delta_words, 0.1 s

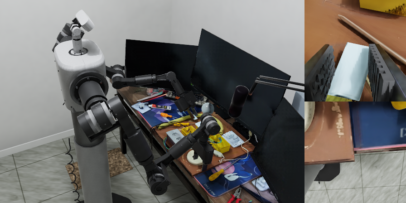R 242 1210 1217, -2 100 -1, 39 0 -92, 80. L 262 1246 1666, 51 74 -44, -69 4 -72, 26. Camera 1307, 0 56 83, 100 0 0

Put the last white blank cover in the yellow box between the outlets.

R right 0 L left 1 up 1 away 1 tipaway 0 close 9
